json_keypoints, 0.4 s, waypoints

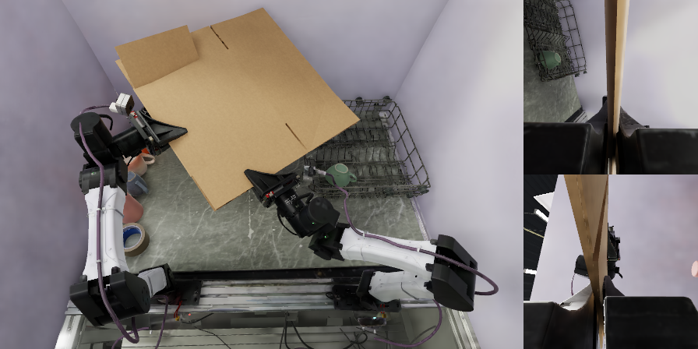R 213 46 367, 77 59 24, 17 17 -97, 4. L 301 222 419, 66 -75 -2, -20 -20 96, 3. Camera -178 9 956, 55 2 -83, 3 -100 0
{"right": {"points": [120.6, -24.8, 338.5, 210.9, 44.2, 378.9, 214.9, 48.3, 355.9]}, "left": {"points": [222.1, 312.3, 421.0, 299.0, 219.9, 430.0, 303.6, 224.5, 407.5]}}

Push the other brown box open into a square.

{"right": {"points": [119.1, -26.1, 339.9, 208.8, 44.4, 378.4, 212.4, 47.6, 359.0]}, "left": {"points": [220.7, 311.9, 422.8, 298.6, 220.4, 430.1, 302.3, 224.1, 410.8]}}
